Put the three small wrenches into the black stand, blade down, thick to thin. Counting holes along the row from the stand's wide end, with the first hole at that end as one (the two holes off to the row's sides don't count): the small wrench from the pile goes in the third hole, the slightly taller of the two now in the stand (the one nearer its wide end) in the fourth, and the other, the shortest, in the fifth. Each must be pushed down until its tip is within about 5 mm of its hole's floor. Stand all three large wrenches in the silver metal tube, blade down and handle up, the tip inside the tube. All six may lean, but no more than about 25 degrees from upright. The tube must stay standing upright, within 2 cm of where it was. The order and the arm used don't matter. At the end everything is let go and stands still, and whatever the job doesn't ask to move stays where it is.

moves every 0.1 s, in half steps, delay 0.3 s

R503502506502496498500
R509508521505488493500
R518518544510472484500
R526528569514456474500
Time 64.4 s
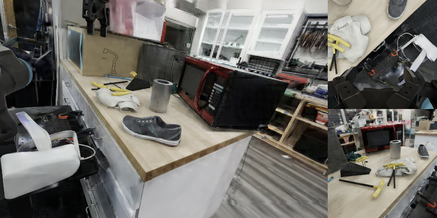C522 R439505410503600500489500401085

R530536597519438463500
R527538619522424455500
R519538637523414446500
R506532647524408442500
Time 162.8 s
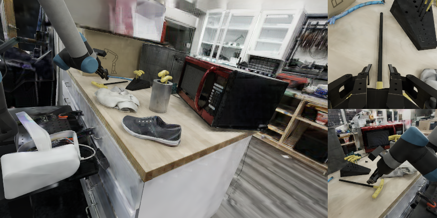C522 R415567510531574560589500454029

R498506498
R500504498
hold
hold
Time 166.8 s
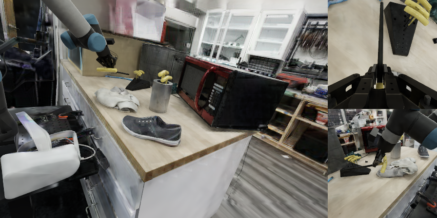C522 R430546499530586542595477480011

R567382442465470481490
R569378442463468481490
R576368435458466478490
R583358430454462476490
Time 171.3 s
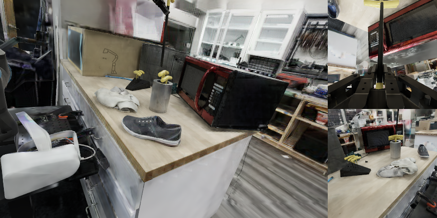C522 R497468445575565486525492596011

R503534504
R503536506
R503538506
R505538505
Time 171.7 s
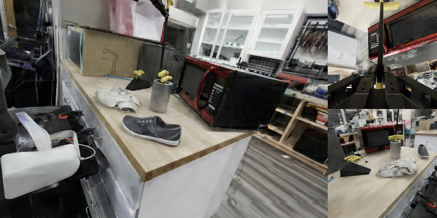C522 R497471445575565486525492596011

R505538505
R505538505
R505538505
R503540506
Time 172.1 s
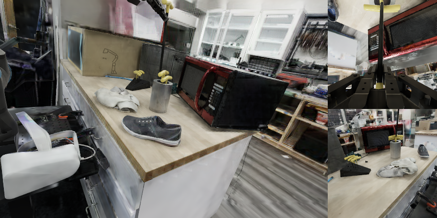C522 R497475446574565486525492597011

R503540506
R503540508
R503540508
R503538508
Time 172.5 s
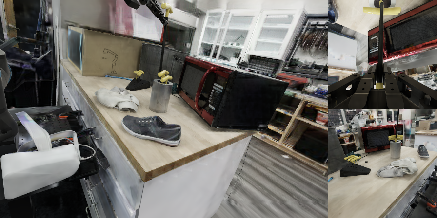C522 R497478446574565486525492597011

R503538508
R503538506
R503536506
R503538506
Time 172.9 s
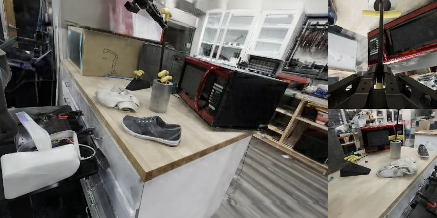C522 R497482446574565486525492597011

R503538506
R503538506
R503538506
R503538506
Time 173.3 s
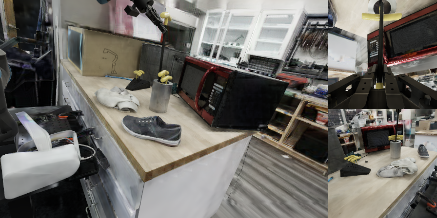C522 R498487446574565486525492597011

R503538506
R505540505
R503540508
R503540508
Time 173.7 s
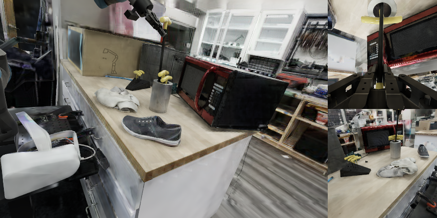C522 R498490447574565486525492597011

R503536506
R503536506
R503536506
R503538506
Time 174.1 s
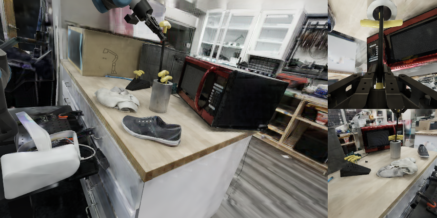C522 R498494447574565486525492597011

R503538506
R503538506
R503538506
R503540506
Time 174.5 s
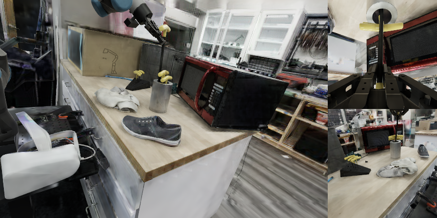C522 R498498447574565486525492597011

R503540506
R503540506
R503536506
R503536506
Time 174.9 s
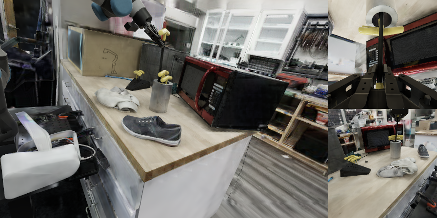C522 R499502448574565486525492597011

R503536506
R503538506
R503538506
R503540506
